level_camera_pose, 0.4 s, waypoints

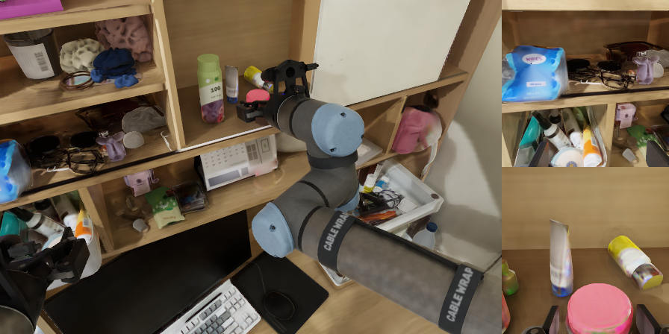R 14 413 691, -40 34 85, 91 1 42, 73. L -308 406 301, -27 31 91, 96 1 29, 87. Camera 1109, 0 66 75, 100 0 0
R504603423460534585591501542073 L423602325473531591596501529087

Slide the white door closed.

R511600413461533586591501542073 L423602326473531591596501529087
